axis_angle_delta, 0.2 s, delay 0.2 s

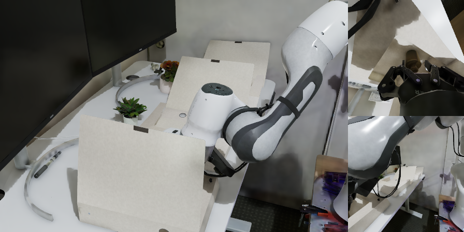R 502 411 53, 25 23 -94, -67 75 1, 70. Camera 242 1088 745, 30 -81 -50, -94 -35 1

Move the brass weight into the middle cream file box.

position: 0.8 0.6 -1.7; rotation: 0.60 -0.79 0.11 1.0; gripper: 6.6
